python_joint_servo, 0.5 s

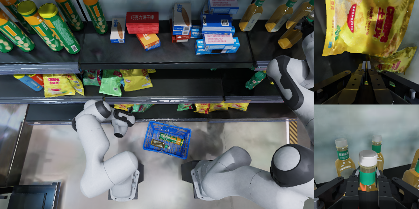R joints 42 -21 -71 -122 -21 188 -45, 596 -605 583, 91 -31 -26, -32 -95 -1, 24. L joints 30 91 -14 -94 -146 125 59, 540 275 -320, 85 -19 -50, 50 -7 86, 1. Camera 0 45 1150, 36 0 -93, -1 -100 0
right.servo_j([0.739, -0.367, -1.237, -2.125, -0.371, 3.278, -0.786])
right.gripper.move(0.024)
left.servo_j([0.531, 1.580, -0.240, -1.645, -2.555, 2.180, 1.032])
left.gripper.move(0.001)

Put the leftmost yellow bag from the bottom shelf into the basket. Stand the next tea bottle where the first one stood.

right.servo_j([0.577, -0.409, -1.013, -2.171, -0.401, 3.233, -0.751])
right.gripper.move(0.005)
left.servo_j([0.378, 1.692, -0.274, -1.376, -2.600, 2.279, 0.975])
left.gripper.move(0.000)
